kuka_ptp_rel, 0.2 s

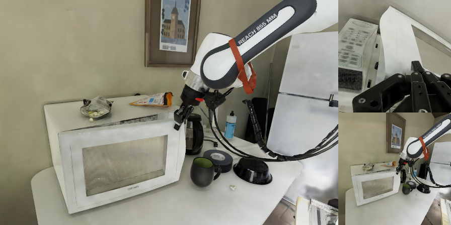R joints -10 -9 13 -142 9 154 -13, 548 28 288, 35 5 -93, -14 99 1, 0. Camera 197 552 534, 57 -76 -29, -79 -61 5

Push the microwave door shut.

PTP_REL {A1 -0.76, A2 3.07, A3 -0.48, A4 3.32, A5 -2.80, A6 0.07, A7 3.04}
GRIP(0.2)
